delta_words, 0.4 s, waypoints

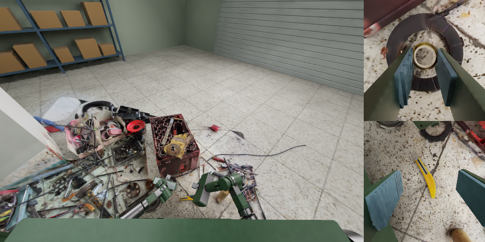R 80 814 252, -38 91 18, 42 0 91, 60. L -86 966 355, 10 93 35, 96 0 -28, 23. Base. Camera 1007, 1 68 73, 100 -1 0

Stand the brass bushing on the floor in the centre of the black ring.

R right 0 tipaway 0 open 1 L down 18 away 2 tipaway 0 close 23 B500500500
